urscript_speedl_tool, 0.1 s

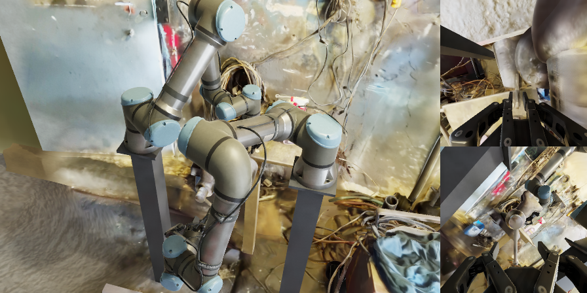R -58 1210 1007, 32 0 95, 62 -75 -21, 88. L 132 1208 1371, 0 100 0, -86 0 51, 26. Camera 1243, 0 66 76, 100 0 0

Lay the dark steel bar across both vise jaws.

speedl(in_tool([0.000, 0.000, 0.000, 0.00, 0.00, 0.00]), a=5) # right
rq_move(0) # right
speedl(in_tool([0.001, -0.002, 0.050, 0.00, 0.00, 0.05]), a=5) # left
rq_move(178) # left
